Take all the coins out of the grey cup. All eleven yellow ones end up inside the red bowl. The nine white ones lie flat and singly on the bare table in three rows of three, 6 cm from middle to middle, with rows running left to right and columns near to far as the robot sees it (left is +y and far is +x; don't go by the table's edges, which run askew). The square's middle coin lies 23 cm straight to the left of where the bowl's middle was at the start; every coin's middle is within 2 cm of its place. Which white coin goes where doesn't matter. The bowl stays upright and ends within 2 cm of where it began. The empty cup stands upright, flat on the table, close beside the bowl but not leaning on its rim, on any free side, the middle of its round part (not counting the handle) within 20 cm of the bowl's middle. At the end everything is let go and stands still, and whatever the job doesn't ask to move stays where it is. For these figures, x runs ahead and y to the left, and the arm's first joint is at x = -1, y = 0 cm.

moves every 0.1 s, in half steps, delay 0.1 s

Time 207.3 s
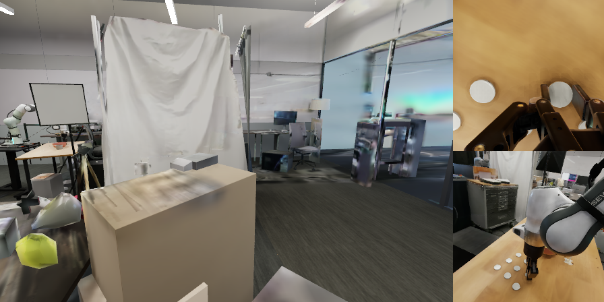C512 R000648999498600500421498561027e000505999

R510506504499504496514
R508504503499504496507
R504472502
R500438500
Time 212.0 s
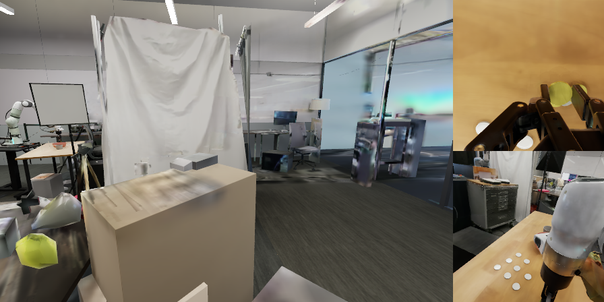C512 R000637999501600501461500592027e000488999

R525452448500562503490
R512472472498540504490
R503486486497524503490
R497494497497514503490
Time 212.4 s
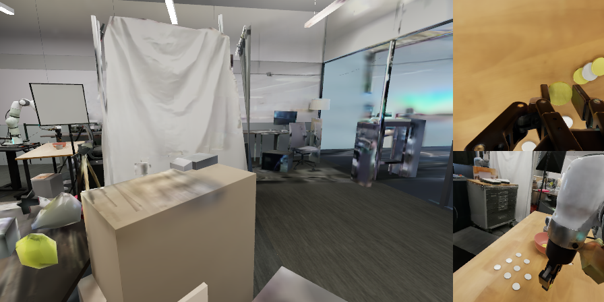C512 R000629999501600501486499599027e000485999

R497498500497510503490
R497498500497508503490
R497498500497508503490
R499498501497506503490
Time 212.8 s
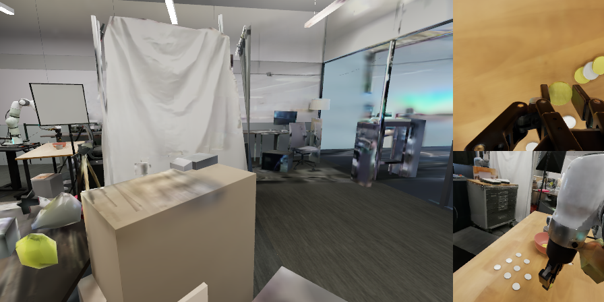C512 R000629999501600501490499599027e000485999

R501496501
R504496502
R506496500
R504498499
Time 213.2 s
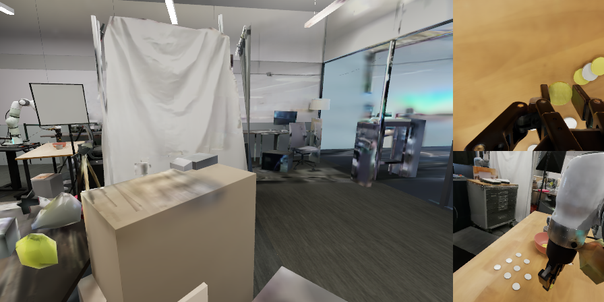C512 R000629999499600500492500600027e000485999

R503500497
hold
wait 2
R521500472499504499490
R538496447499508499490
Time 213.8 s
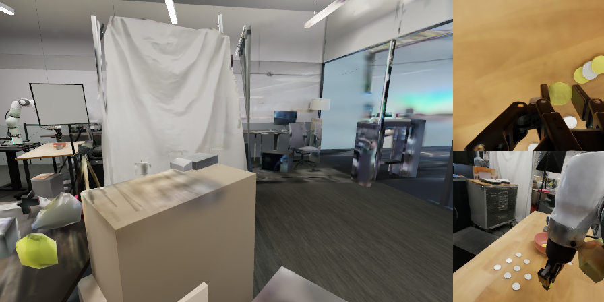C512 R000629999500600500492500600027e000485999

R567492408500516500490
R589490382500520500490
R605492364501522499490
R611496361503522500490
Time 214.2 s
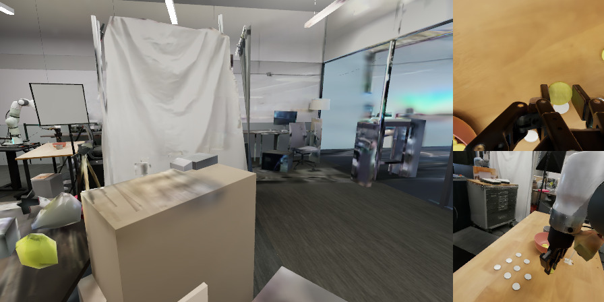C512 R000626999501600499502501600027e000485999

R612502366504522502490
R612506371504522502490
R615508377504520502490
R616510378504520502490
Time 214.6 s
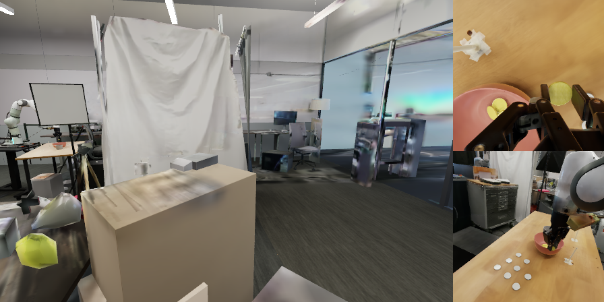C512 R000622999501600498516502599027e000488999

R616522381507520502490
R615534383507520502490
R590580417507514502490
R565620452506506500490
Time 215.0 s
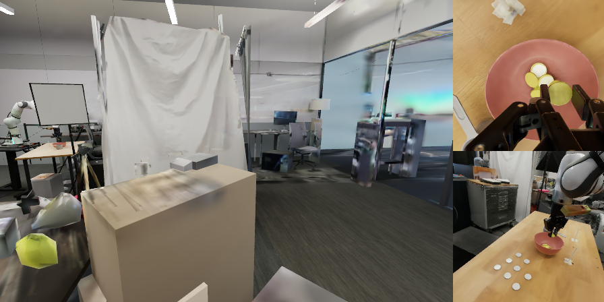C512 R000621999500600497529502596027e000495999

R540634487
R528632506506498500490
R525592512506496497490
R524556508507496496490
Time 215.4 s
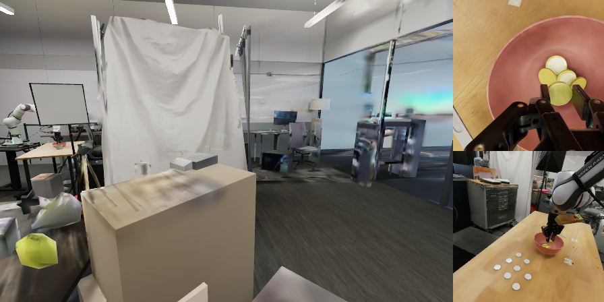C512 R000637999498600497531504595027e000505999

R521528505509498495514
R518516505509498495514
R514514503509498495514
R511514503509498495507
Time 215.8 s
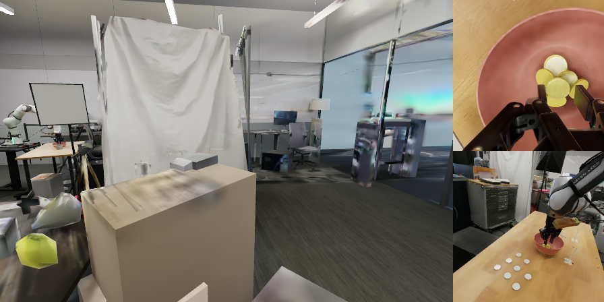C512 R000640999498600497531504595037e000508999

R508486500507498496500
R506452500
R491412522503506497500
R472380543503512500500
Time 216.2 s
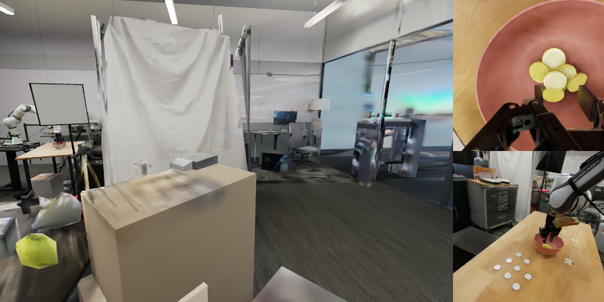C512 R000638999501600499531501595040e000507999

R436404583503530503500
R404440616501544504500
R382484637498548504500
R372510644498546504500
